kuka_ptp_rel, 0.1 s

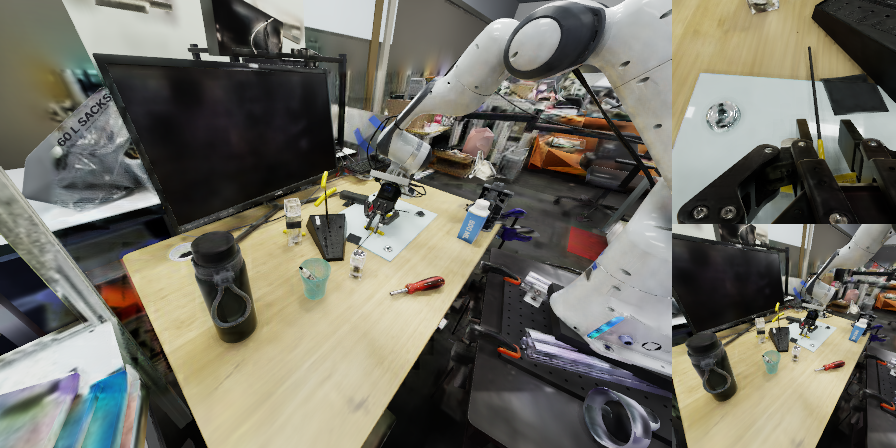R joints -14 46 -9 -103 57 110 28, 554 -56 34, 1 77 -64, 100 -2 -2, 26. Camera 311 580 488, 43 -71 -55, -83 -55 5

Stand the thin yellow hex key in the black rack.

PTP_REL {A1 0.03, A2 0.35, A3 0.01, A4 0.18, A5 0.04, A6 0.11, A7 -0.11}
GRIP(26.3)
